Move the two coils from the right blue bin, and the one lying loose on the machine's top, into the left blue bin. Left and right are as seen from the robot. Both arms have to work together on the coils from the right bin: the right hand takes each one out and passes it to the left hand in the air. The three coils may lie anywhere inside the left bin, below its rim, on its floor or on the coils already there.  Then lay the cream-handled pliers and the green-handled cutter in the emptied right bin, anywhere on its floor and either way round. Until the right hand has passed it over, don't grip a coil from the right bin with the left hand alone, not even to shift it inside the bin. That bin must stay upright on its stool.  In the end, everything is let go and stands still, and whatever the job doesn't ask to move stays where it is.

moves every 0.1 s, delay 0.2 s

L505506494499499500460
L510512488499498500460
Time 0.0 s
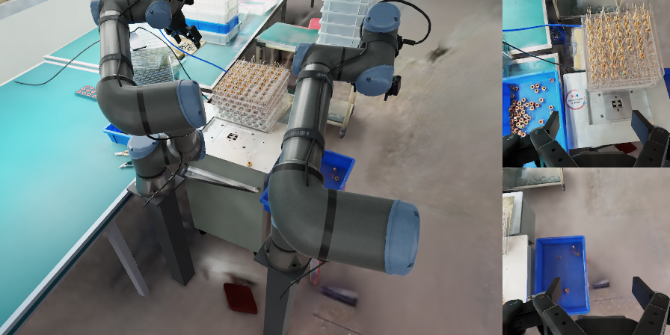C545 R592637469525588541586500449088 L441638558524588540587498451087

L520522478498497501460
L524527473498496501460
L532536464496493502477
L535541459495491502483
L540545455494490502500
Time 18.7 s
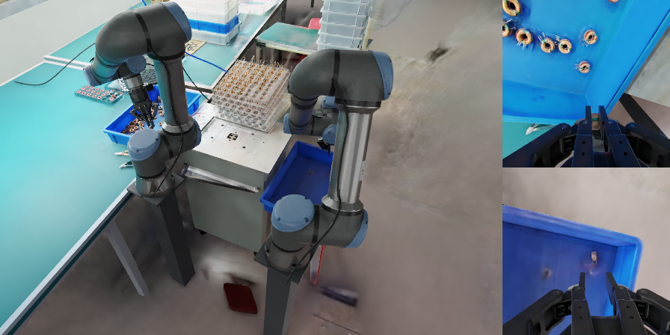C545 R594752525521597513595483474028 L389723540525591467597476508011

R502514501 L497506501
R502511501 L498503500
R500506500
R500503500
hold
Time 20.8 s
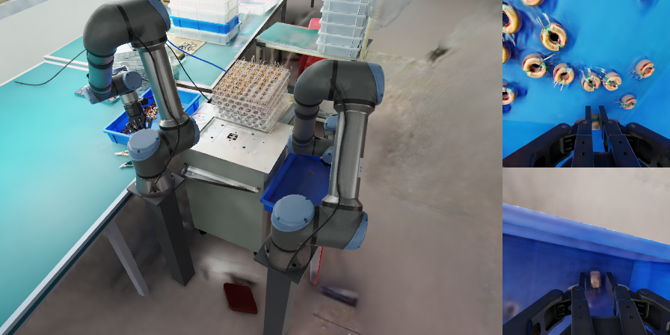C545 R600777528521597512595483474028 L378744544525591466597476508011

R500500500500501501472 L501500500500501500519
R500500500500501500474 L500500500500501500519
R500500500500500500488 L500500500500500500510
R500500500500500500488
R500501499500500500488
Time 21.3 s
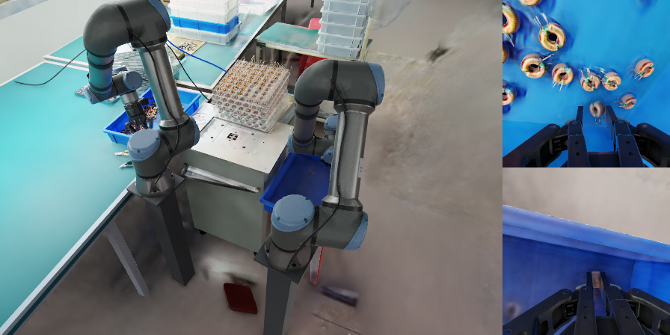C545 R600777528521597512595483473012 L378744544525591466597476507030

hold
hold
hold
hold
R498490499 L499490502
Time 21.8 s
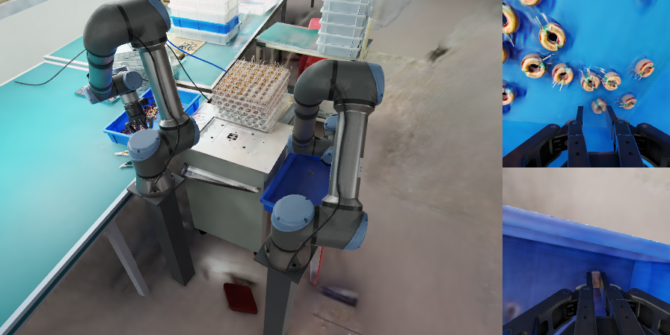C545 R600777528521597513595483473012 L378744544525591466597476507030

R497480498 L497481504
R489463497 L502465506
R483455497 L508456506
R467447497503495502490 L530451503498497500500
R456446498506490503490 L546453500495493500500
R443448498508484505490 L563460496492488501500
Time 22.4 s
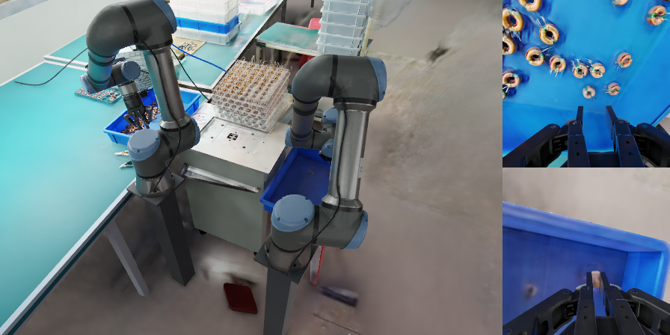C545 R595763526520597513595483474012 L381729545526590466597476508030

R439452500509483505490 L566465495490486501500
R435456500510481506490 L571472493489484501500
R434458500512480506490 L571475493488483501500
R433459499512478507490 L572477492487482502500
R432459500513477507490 L572476493487482502500
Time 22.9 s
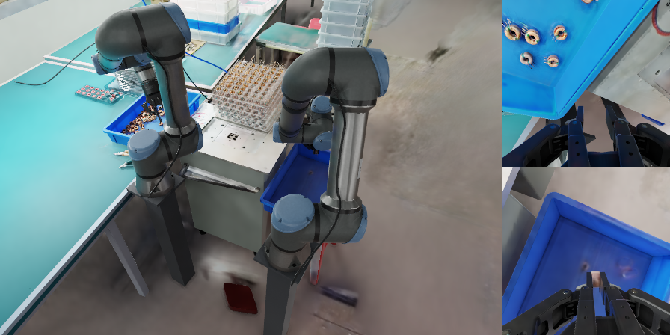C545 R567742525506595530600494500012 L411714543533585458592480533030

R431460500513476507490 L573476492487482501500
R431461499513476507490 L572476492488482501500
R431464499512476507490 L572478491488483501500
R429465499512477507490 L573479491488484501500
R428468499512478507490 L570484489490486501500
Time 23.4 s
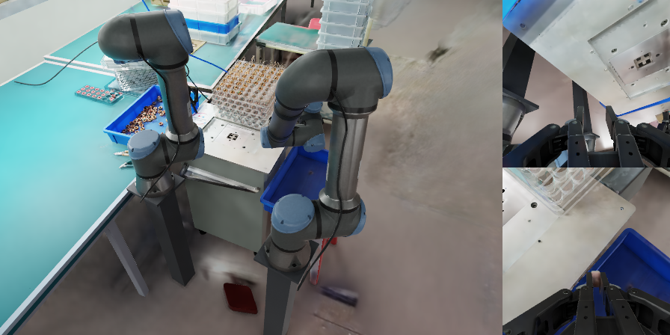C545 R536725524481587545593502536012 L444704539545576453579491560030

R427470498512478507490 L567488488491488501500
R429476498511480506490 L555497487495493501500
R431480498510482505490 L547503486497496500500
R441486498507487504490 L529510487
R449490498505489503490 L519511489
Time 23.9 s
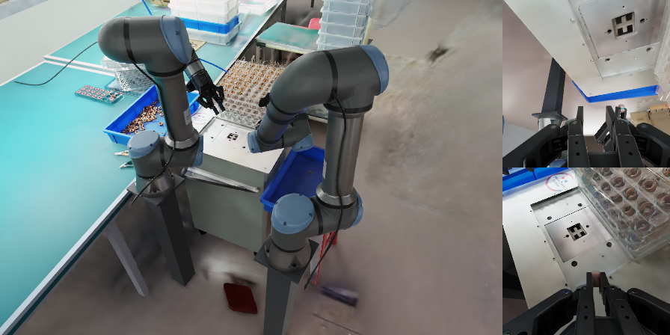C545 R504713524457576549577502564012 L472700534551571452569500573030

R464493499504493502490 L509510492
R473495500503495502490 L507508494
R484497500502497501490 L503505496
R487498500 L502502498
R493498501 L501500499
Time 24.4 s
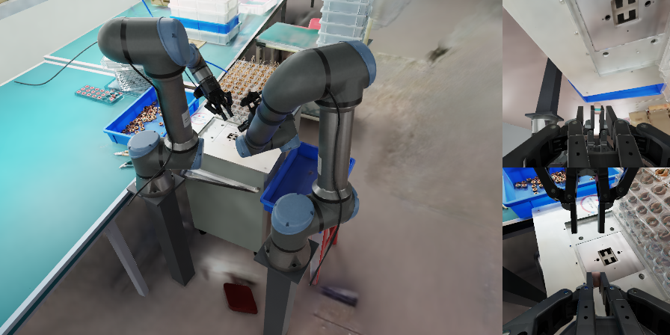C545 R487710523449571548569500573012 L477704531552571452568500573030

R497498501 L501500500
R500498501
hold
hold
R500498501
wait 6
L505507496
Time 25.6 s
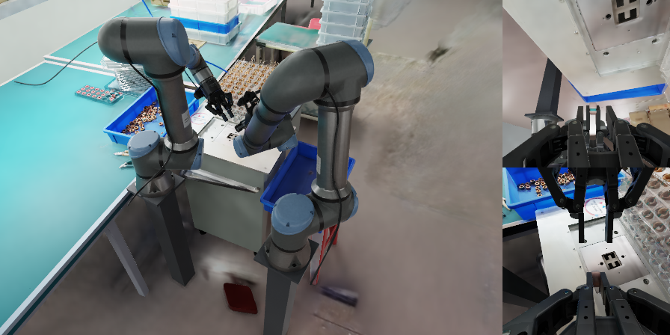C545 R486710523449571548568500573012 L477704530552571452568500573030

L510513491
L514520486
L514520485
L512517488
L509512491
L505508495
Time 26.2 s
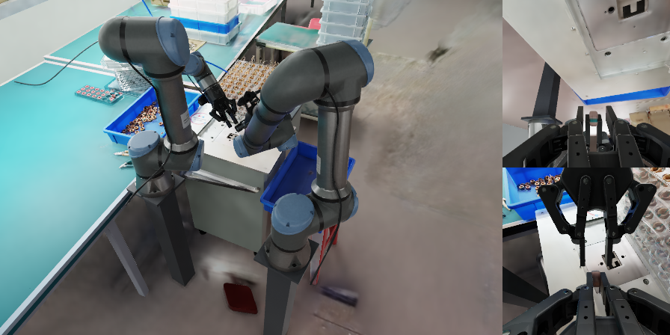C545 R486710523449571548568500573012 L483711526552571452568500573030

L504506495
L502503497
L501502498
hold
hold
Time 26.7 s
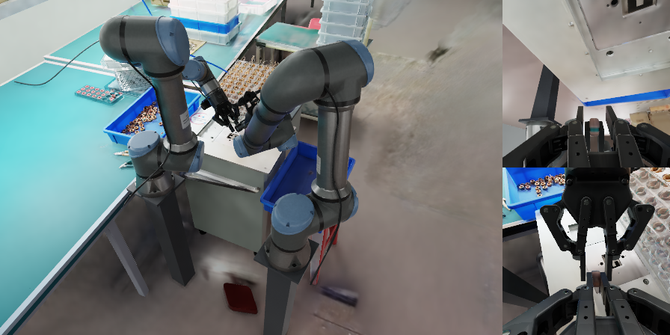C545 R486710523449571548568500573012 L485713524552571452568500573030

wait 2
L499500499500500500470
L500500500500500500470
L500500500500500500471
L500500500500500500487
L500500500500501500489
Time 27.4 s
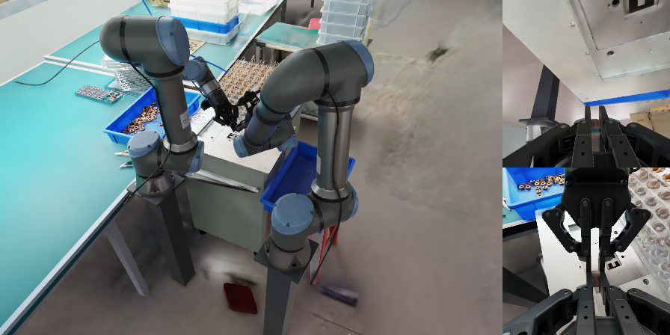C545 R486710523449571548568500573012 L484714524552571452568500573011

L500500500500501500489
R500500500500500501519 L500500500500501500489
R500500500500500501519
R505493495500500501519
R510488489500500499509
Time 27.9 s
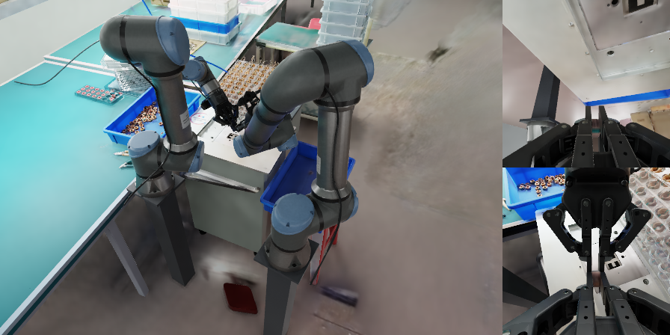C545 R486709523448570548568500573021 L484714524551571451569500573011

R523477482499502499500 L494493505
R532471479499504500500 L489486510
R546464474497511500500 L473482518502500501490
R552462471497515500500 L462484522504500502490
R558460470496520499500 L445489526510501504490
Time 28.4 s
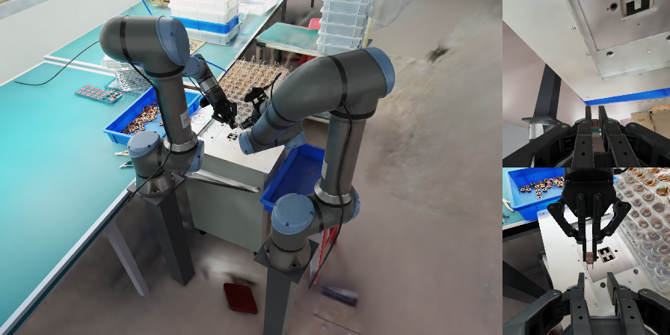C545 R496699516451572550572501570031 L481710527551571451569500572011

R560461470495522499500 L437492528514502506490
R561460470494524499500 L429496529518503508490
R561461470494525500500 L428499529520504509490
R560460471495526500500 L427501528522504509490
R560461471495527499500 L428502528522505510490
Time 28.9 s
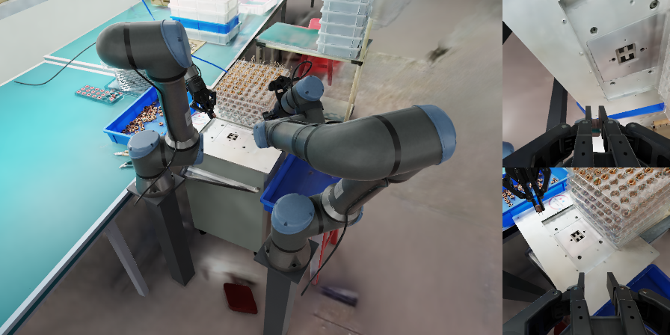C545 R524681502471577557591504541031 L452707539542584467572491569011

R561461471494527499500 L428502528523504510490
R561461471494527499500 L428503528523505511490
R561461470494527500500 L427503527524504511490
R560460470494527499500 L427504527524505511490
R561461470494526499500 L428507527523504510490
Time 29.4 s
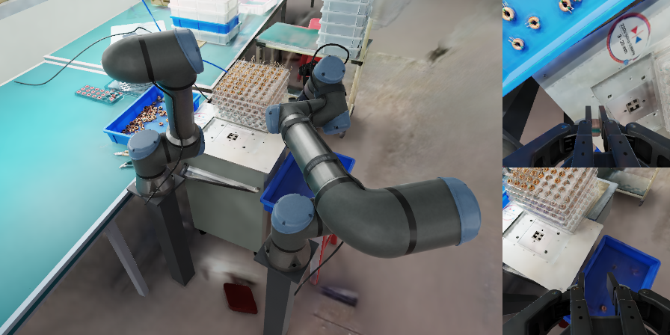C545 R551664489497582557600505499031 L420708552525597497579481558011

R560461470495525499500 L429511528522505510490
R558463471495522500500 L435524526520504509490
R555464473496520500500 L441535524520504509490
R548470477496516500500 L462550516516503507490
R540475480497513499500 L478557511514503506490
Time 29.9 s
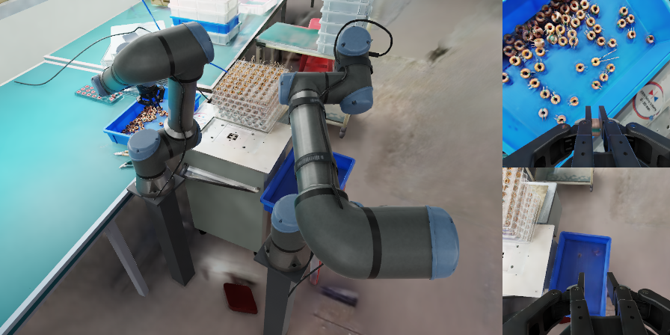C545 R578646476518587547592502462031 L389716564511595530586476544011

R529483486498508500500 L494554504508501503490
R521487490499505500500 L496545502504500501490
R513493495499503500500 L499530500
R509494496 L500523500
R505498498 L501513500
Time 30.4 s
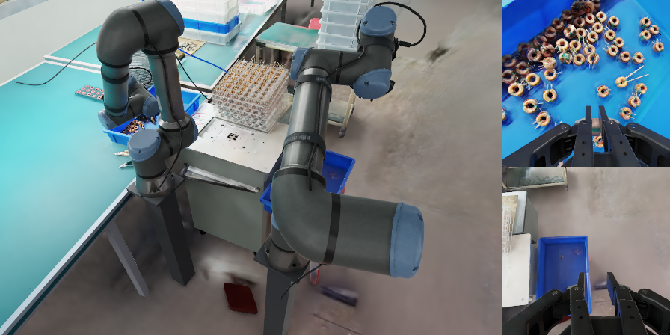C545 R591638469524588542586500450031 L383737567507591541589476539011

R502499499 L500510500
L500505499
L500502499
hold
hold
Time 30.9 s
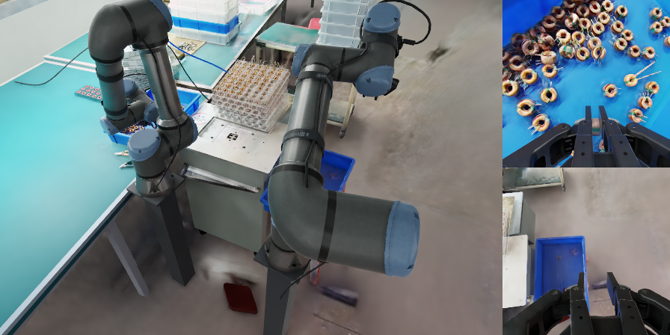C545 R593637469525588541586500449031 L383741567507591541589476539011

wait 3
L501500500500501500515
L501500500500501501515
L500491498500501500515
L499482496500500500507
L496468490
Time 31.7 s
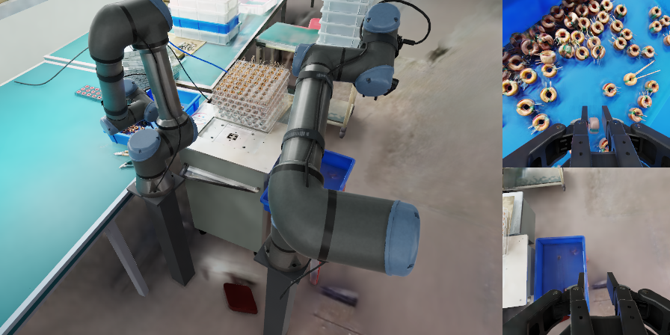C545 R592637469525588541586500449031 L383741567507591541589476539026

L494461485
L488462476498491499500
L485469469495483496500
L482480467492474494500
L483484469491473493500
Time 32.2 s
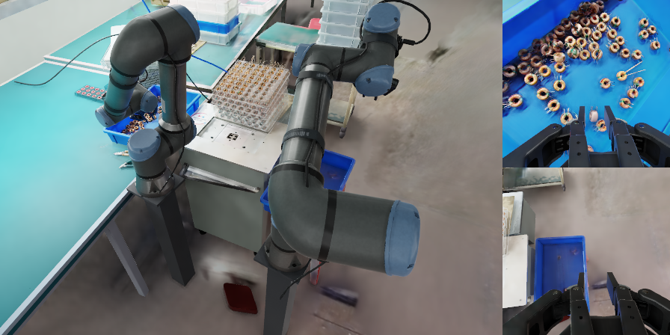C545 R592637469525588541586500449031 L380726558505592539584475548026

L484491471491471493500
L485492472491472493500
L485496473491471493500
L485496473490471493500
L485498472490471493500
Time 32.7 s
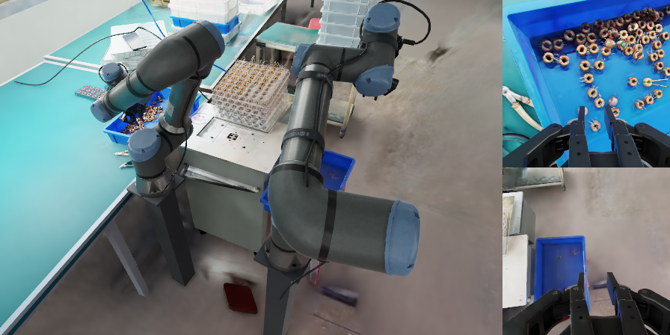C545 R592637469525588541586500449031 L373721545501596527552476582026

L485498472491472493500
L484500471491471493500
L483501470491471493500
L482507468491474493500
L482513467493478494500
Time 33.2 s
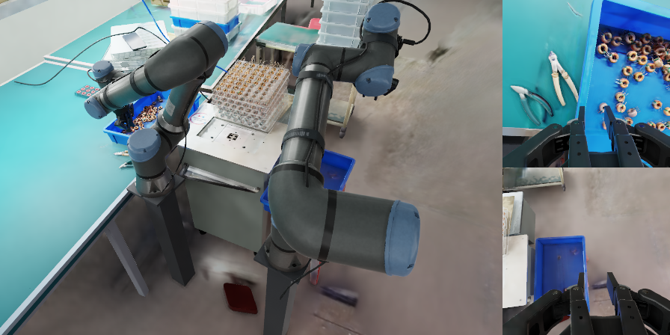C545 R592637469525588541586500449031 L366721532503599513507487599026

L487524475496487496500
L493531483498494499500
L498529494
L500522498
L501514502
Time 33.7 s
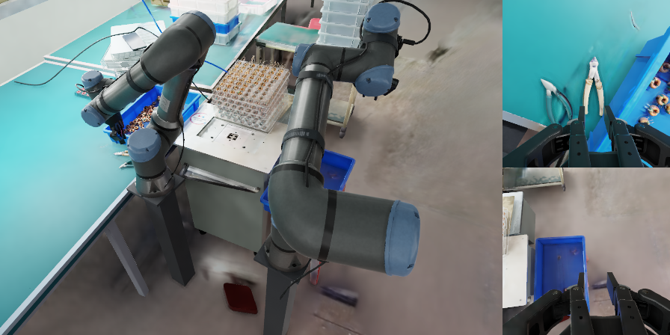C545 R592637469525588541586500449031 L361731522506600508487493599026

L501512501
L501506501
L501503500
hold
hold
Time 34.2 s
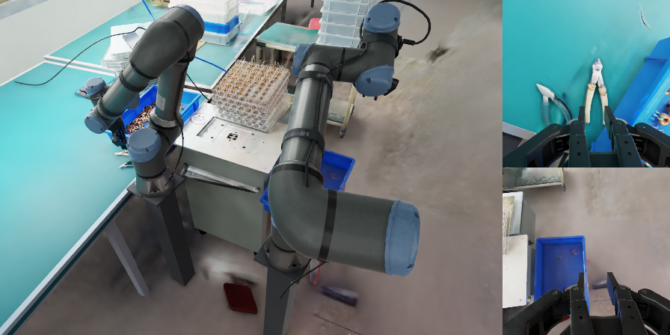C545 R592637469525588541586500449031 L361735522506600508487493599026

L492504500501501498500
L485507500501501496500
L473513501501501494500
L468516501501501493500
L472519501501501495500
L480518501501500497500
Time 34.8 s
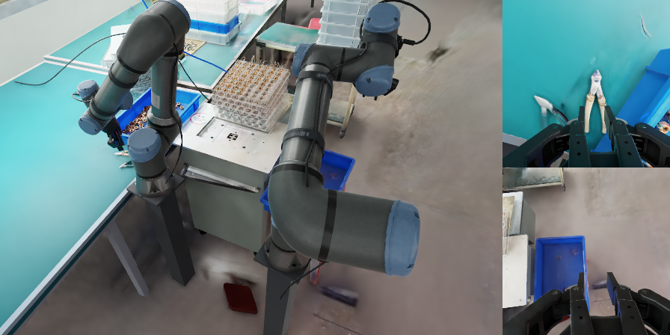C545 R592637469525588541586500449031 L354739522512599509488493599026

L491516502
L495513502
L499509501
L502507501
L501504500
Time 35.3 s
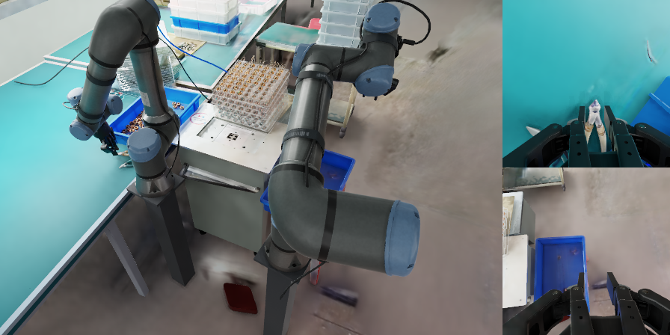C545 R592637469525588541586500449031 L348746523515598509487492599026

L501502500
hold
hold
L500501500500501500474
L500501500500501500474
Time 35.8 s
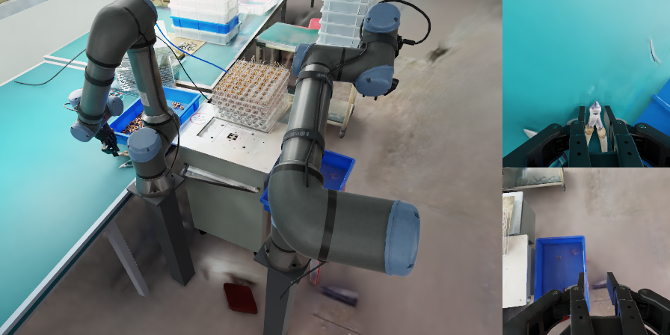C545 R592637469525588541586500449031 L349747523515598509487492599026

L500500500500501500475
L500500500500500500484
L500500500500500500484
L500500501500500500484
hold
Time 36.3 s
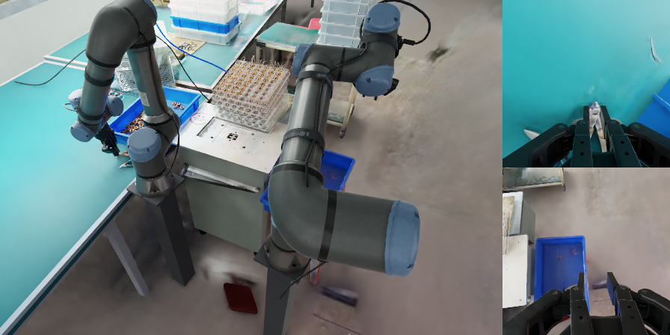C545 R592637469525588541586500449031 L349747523515598509488492599016

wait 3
L498491496
L496483491
L493468483
L491461478
L497444484500504501490
L503434492500508501490
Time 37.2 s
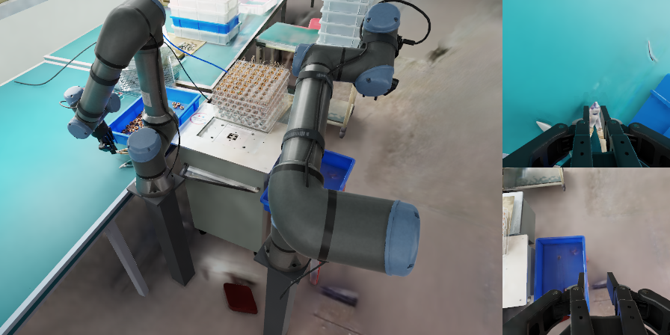C545 R592637469525588541586500449031 L347738518515598509488492599016

L532443502500512501490
L555461506500513500490
L576483509500515500490
L578491509500516500490
L580500509500517500490
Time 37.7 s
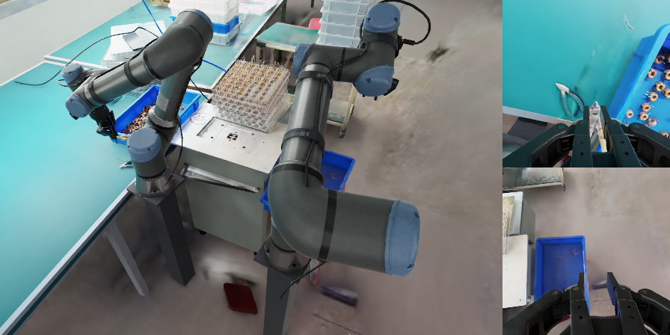C545 R592637469525588541586500449031 L363716518517598507505492600016

L580502509500517500490
L579504509500518500490
L579505508500518501490
L580505505500519501490
L581505502500519500490
